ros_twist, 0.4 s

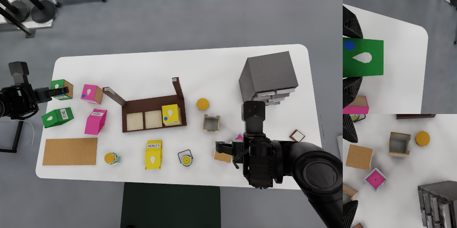R 380 -315 168, 25 0 -97, 0 -100 0, 95. L 602 428 87, 48 7 -87, 13 -99 0, 62. Camera 305 -201 861, 24 16 -96, 4 -99 -15

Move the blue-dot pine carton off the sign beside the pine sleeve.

right_twist: {linear: {x: 0.000, y: 0.000, z: 0.000}, angular: {x: 0.00, y: 0.00, z: 0.00}}
right_gripper: {position: 0.095}
left_twist: {linear: {x: 0.007, y: -0.002, z: -0.030}, angular: {x: 0.00, y: 0.00, z: 0.00}}
left_gripper: {position: 0.055}
